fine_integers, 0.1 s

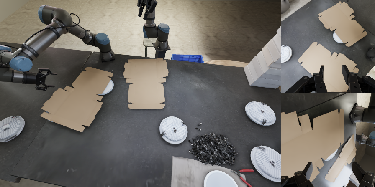R 433 -675 232, -24 70 -67, -49 51 71, 88. L 391 -26 548, 19 -40 -90, -93 -37 -3, 45. Camera 1154 -243 915, -54 14 -83, 27 96 -2
43306,-67498,23226,8938,-27217,-12713,8757,39111,-2640,54836,23621,-16039,5727,4482

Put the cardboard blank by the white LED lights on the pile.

40638,-73513,18166,2761,-26782,-15081,8760,39113,-2641,54832,23630,-16033,5709,4495
